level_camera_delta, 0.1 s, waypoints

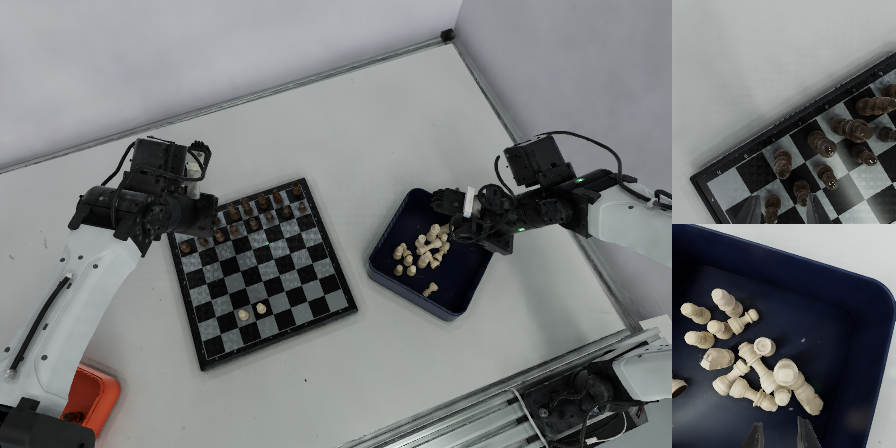R 216 700 282, -52 84 11, 22 1 98, 20. L -230 674 306, 8 90 42, 98 1 -19, 26. Camera 771, 0 92 39, 100 0 0

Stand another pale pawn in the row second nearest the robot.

R500506502500501499499 L500504500501501499500
